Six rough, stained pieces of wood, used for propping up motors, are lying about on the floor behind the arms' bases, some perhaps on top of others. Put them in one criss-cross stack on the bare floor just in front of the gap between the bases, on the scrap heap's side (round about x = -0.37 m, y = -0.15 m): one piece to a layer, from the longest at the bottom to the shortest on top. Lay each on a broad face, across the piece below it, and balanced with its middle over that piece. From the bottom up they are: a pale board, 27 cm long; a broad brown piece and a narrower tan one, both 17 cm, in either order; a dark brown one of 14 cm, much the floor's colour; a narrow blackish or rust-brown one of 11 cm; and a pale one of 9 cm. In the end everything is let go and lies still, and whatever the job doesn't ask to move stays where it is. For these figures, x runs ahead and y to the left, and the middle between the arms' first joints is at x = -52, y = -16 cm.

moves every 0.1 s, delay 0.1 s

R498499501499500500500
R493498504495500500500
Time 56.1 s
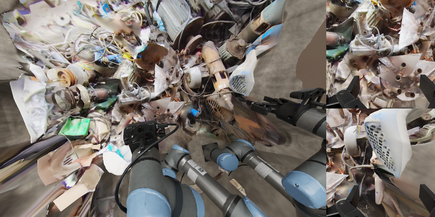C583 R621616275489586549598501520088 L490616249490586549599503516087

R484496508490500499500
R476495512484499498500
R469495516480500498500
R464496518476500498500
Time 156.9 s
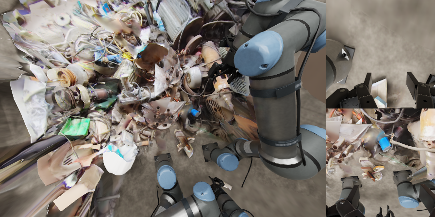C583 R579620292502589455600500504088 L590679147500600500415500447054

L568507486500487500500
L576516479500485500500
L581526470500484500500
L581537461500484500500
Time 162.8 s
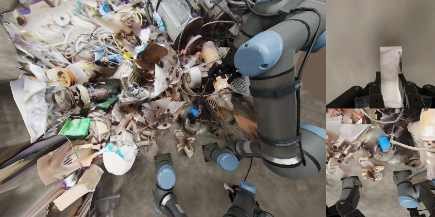C583 R579620292502589455600500504088 L653716110500600500452500412026

L451454531500499500490
L441452534
L431455535500498500490
L424460533
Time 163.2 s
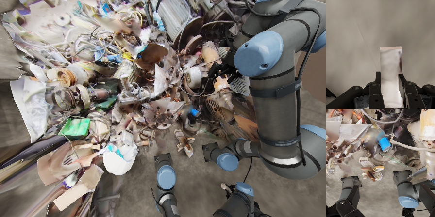C583 R579620292502589455600500504088 L633698122500600500453500412026

L421469529500498500490
L422479524
L427488518500498500490
L435496514
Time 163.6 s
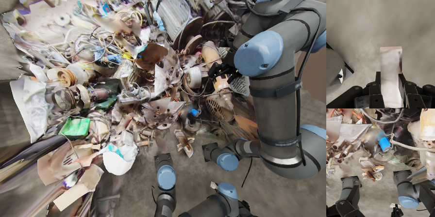C583 R579620292502589455600500504088 L605689131500600500455500411026

L446501509
L459505506500499500490
L474504503
L488503502
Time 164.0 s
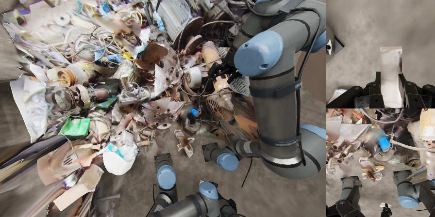C583 R579620292502589455600500504088 L589690134500600500457500410026

L497501501
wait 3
L500502502500499500490
L501502510500496500490
L503503521499492500490
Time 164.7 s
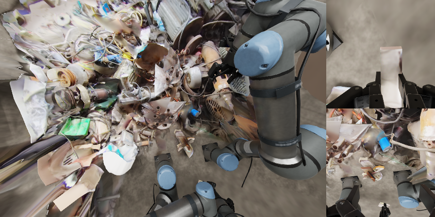C583 R579620292502589455600500504088 L588690135500600500457500410026

L503503533499489500490
L502505541499485500490
L499506549500482500490
L496507555499479500490
